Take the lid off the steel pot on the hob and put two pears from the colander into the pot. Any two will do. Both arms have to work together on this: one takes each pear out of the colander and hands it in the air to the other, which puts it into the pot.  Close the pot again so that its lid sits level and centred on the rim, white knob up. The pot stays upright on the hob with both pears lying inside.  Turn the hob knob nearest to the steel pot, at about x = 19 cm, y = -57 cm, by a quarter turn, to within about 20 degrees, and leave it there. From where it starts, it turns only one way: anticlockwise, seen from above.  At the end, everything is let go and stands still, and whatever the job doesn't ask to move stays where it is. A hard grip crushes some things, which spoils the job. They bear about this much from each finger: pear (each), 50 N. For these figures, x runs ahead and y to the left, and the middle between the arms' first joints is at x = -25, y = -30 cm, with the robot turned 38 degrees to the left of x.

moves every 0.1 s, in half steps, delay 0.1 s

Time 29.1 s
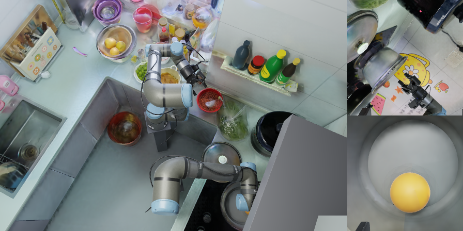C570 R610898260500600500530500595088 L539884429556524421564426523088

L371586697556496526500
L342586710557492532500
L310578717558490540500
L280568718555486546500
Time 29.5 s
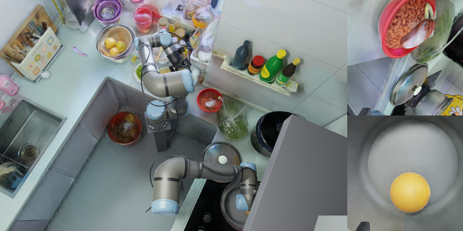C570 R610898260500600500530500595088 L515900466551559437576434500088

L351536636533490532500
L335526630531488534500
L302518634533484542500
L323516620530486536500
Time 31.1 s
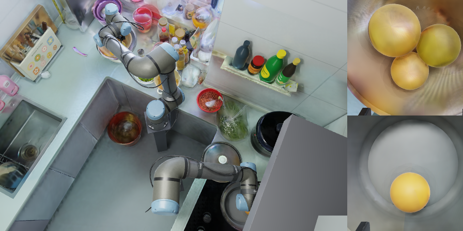C570 R610898260500600500530500595088 L397901527486599495598514514088

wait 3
L491538505494502497500
L474626512477508490500
L461708512464514484500
L469698505466514484500
L488606500483508491500
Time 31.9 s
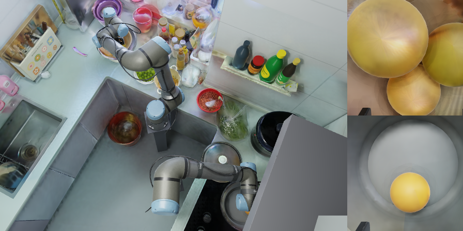C570 R610898260500600500530500595088 L392924528492598482599509507088

L498528500
hold
hold
hold
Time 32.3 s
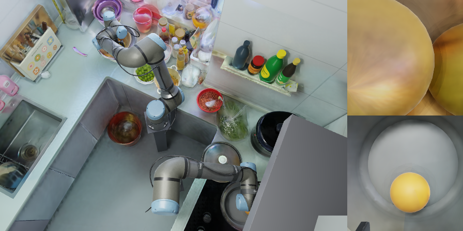C570 R610898260500600500530500595088 L391933528494597477600507504088

hold
L500500500500500500460
L500500500500500500460
L500500500500500500460
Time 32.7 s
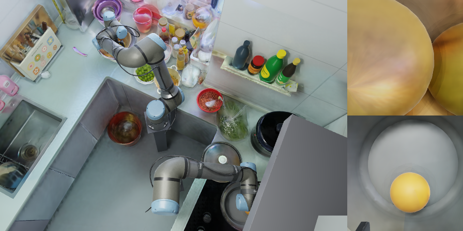C570 R610898260500600500530500595088 L391933528494597477600507504080

L500500500500500500460
L500500500500500500460
L500500500500500500460
L501480504500500500460
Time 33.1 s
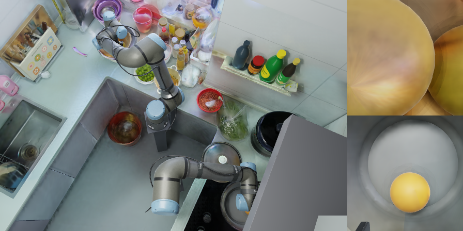C570 R610898260500600500530500595088 L391933528494597477600507504061

L503430517
L509366528
L519324534
L526328523
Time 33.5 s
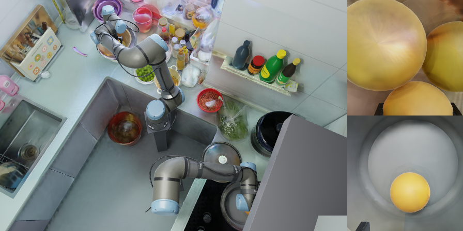C570 R610898260500600500530500595088 L392918531495597477600507504061

L522374512
L511438504
L504482503
L502496502
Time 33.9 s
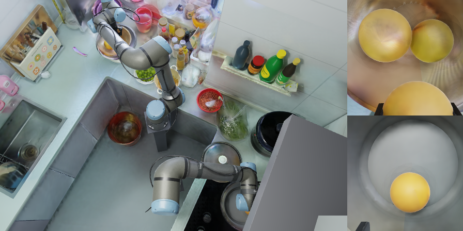C570 R610898260500600500530500595088 L395898533495597477600507504061

hold
hold
hold
hold
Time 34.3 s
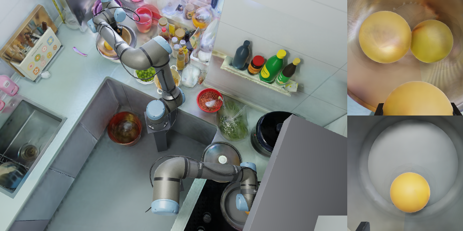C570 R610898260500600500530500595088 L396898533494597477600507504061

hold
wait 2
L516502499498502498490
L567510489496506489490
L641518472488512474490
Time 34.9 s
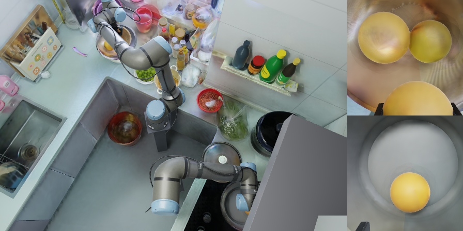C570 R610898260500600500530500595088 L398898533495597477600506504061

L717524444482518460490
L773522413476520449490
L812512375469522442490
L709504408477514459490
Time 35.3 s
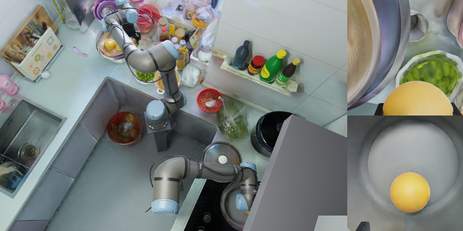C570 R610898260500600500530500595088 L437902522516592465598480494061

L715492381473514459490
L745478339465512453490
L716480357468510460490
L698466341466508462490
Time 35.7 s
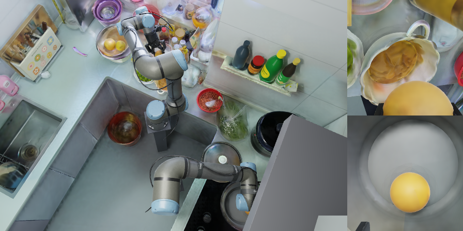C570 R610898260500600500530500595088 L482900497537576446587451492061

L704450306456506460490
L678454326461506465490
L649448331460504473490
L642440312454502474490
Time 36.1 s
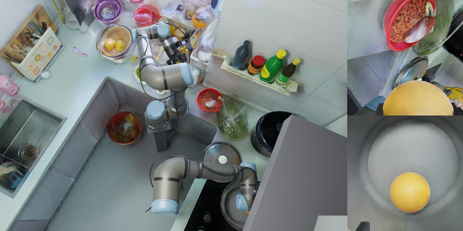C570 R610898260500600500530500595088 L514892467549552430574433503061

L622448332459502479490
L595450348462498483490
L585448346460498487490
L599434306449496487490
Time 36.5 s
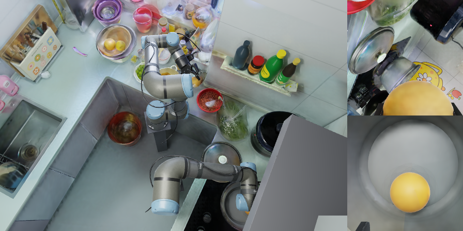C570 R610898260500600500530500595088 L535882437554526420565427521061

L567450349456496494490
L544464388468498498490
L524480433480498499490
L509492469492500499490
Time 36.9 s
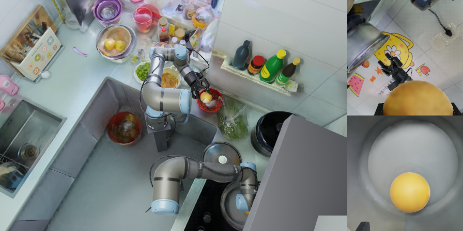C570 R610898260500600500530500595088 L548873411556503417562432540061

L501498492
hold
hold
hold
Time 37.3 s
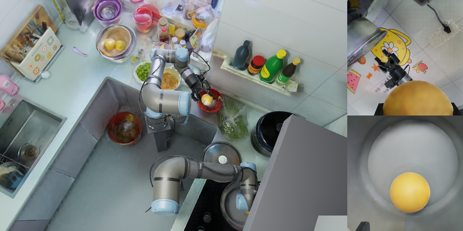C570 R610898261500600500530500595088 L548872408556501417561433541061

hold
R502500513502496500500
R509498544508484501500
R517496590514468500500
R520490640522450502500
R515488681526436500500
R505480718533422500500
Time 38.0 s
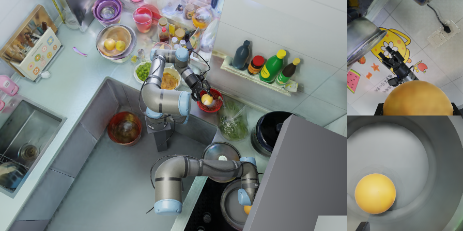C570 R613897278498600510508491599088 L548872408556500417561433542061

R488474744539414499500
R467464762543406497500
R443452770547404496500
R417446770549402496500
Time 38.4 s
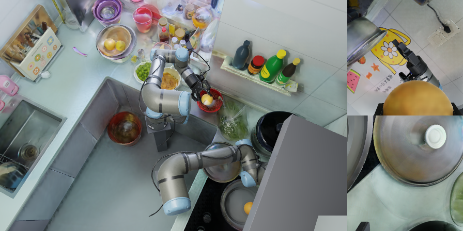C570 R610892323488594530456467584088 L548872408556500417561433542061

R392436757553404497500
R373432742553406497500
R361428717553412497500
R355426690553420497500
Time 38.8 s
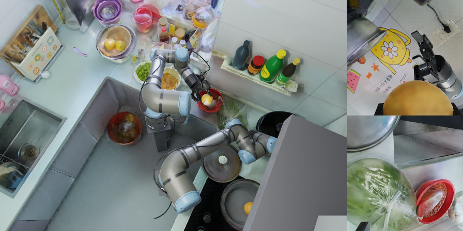C570 R590881369466582546419449530088 L548872408556500417561433542061

R359428660551428499500
R368434631545440500500
R387444602536452500500
R413458570528466501500
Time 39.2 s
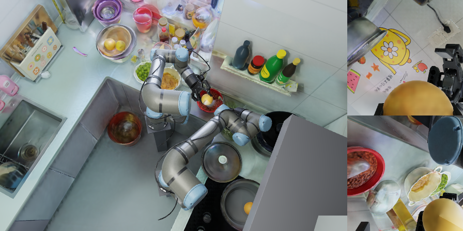C570 R565868398445567550417449477088 L548872408556500417561433542061

R446472541518478501500
R477486516508490501500
R495496505
hold
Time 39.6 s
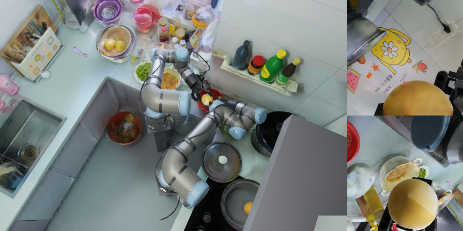C570 R555864405438562549421452462088 L548872408556500417561433542061

hold
hold
R495508507
R478526523
R457548537
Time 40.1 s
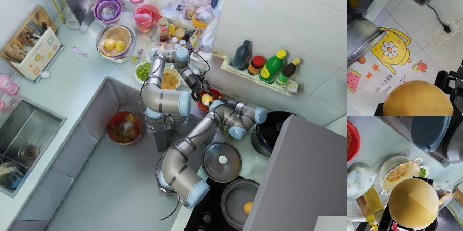C570 R555865406438561549421452461088 L548872408556500417561433542061

R444560543
R443556539
R455538525
R478518512
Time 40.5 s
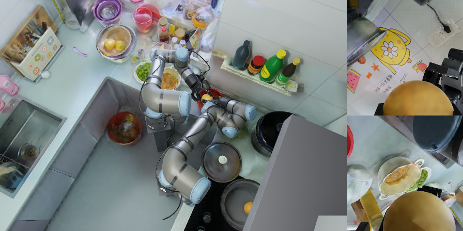C570 R546874413438561549422451461088 L548872408556500417561433542061

R494504501
hold
hold
hold
R500502500500500500460
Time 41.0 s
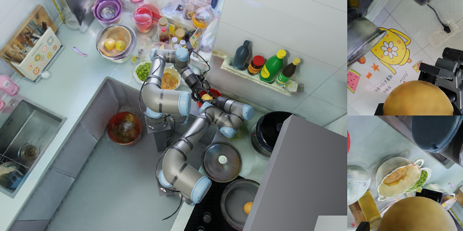C570 R544875414438561549422451461088 L548872408556500417561433542061

R500502500500500500460
R500502500500500500460
R498502500498500500460
R498502500498500500460
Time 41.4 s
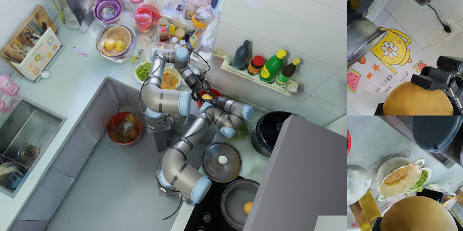C570 R544875414438561549421452461061 L548872408556501417561433541061

R498502500498500500460
R498500500500500500460 L502500500500498500527
L502500500500498500527
L502500502500498500527
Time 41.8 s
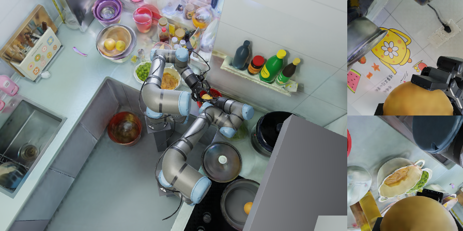C570 R544875413439562549421452462061 L548872408557500418561433542064

L500500502500500500522
L500500500500500500509
hold
hold
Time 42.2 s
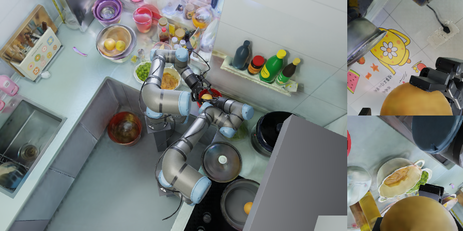C570 R544875413438562549421452462061 L548872408557500418561433542088

hold
R512504492496504499490
R544514469488516500490
R589530430474536498490
R633544387462556497490
R659556341452574498490
R671560296443588500490
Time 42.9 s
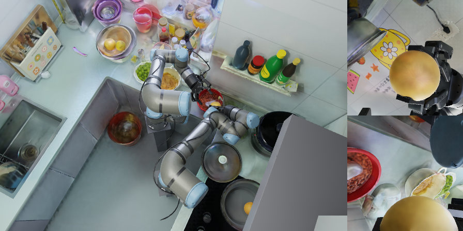C570 R561881399452571551415448491061 L548872408557500418561433542088

R667560251439600502490
R603536329461566501490
R586534306461572503490
R577534268457584505490
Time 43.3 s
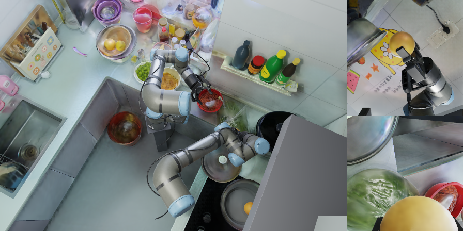C570 R587890363476586544426454550061 L548872408557500418561433542088

R567530290461576503490
R538522289465574504490
R516518267462582506490
R514516291467572504490
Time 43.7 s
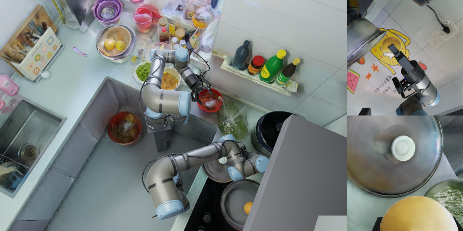C570 R597895324492595530462469587061 L548872408557500418561433542088

R492510314469564503490
R476506313469566503490
R459504270463582504490
R456500332473560501490
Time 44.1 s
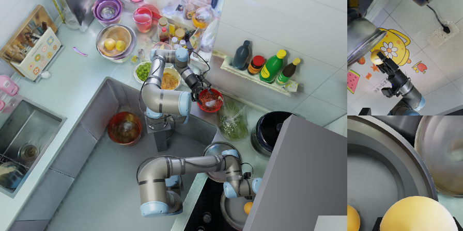C570 R595897285499599510508490599061 L548872408557500418561433542088

R467498397484536501490
R484500455492516501490
R496500487
hold
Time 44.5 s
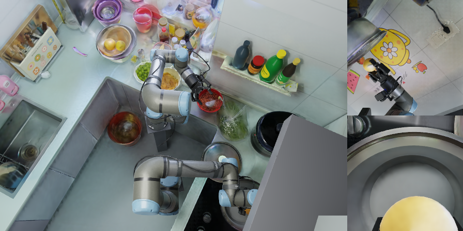C570 R590897267500600500530500596061 L548872408557500418561433542088

hold
hold
R504518499
R512564500
R516624501
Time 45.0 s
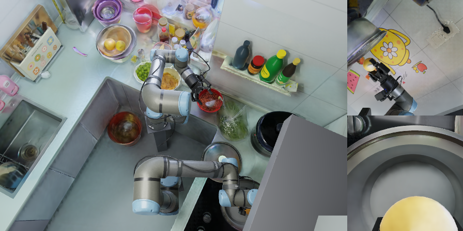C570 R591899267500600500530500596061 L548872408557500418561433542088

R510666500
R496674501
R484650501
R482600501
